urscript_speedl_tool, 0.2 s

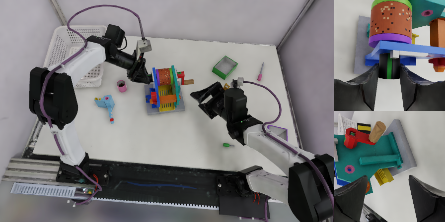R 136 703 418, -39 46 80, 53 82 -21, 70. L -68 676 503, 85 53 -1, 18 -29 -94, 32. Camera 829, 1 89 46, 100 -1 0

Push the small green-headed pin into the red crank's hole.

speedl(in_tool([-0.019, 0.050, -0.044, -0.08, -0.38, -0.61]), a=5) # right
rq_move(61) # right
speedl(in_tool([0.000, 0.000, 0.000, 0.00, 0.00, 0.00]), a=5) # left
rq_move(255) # left
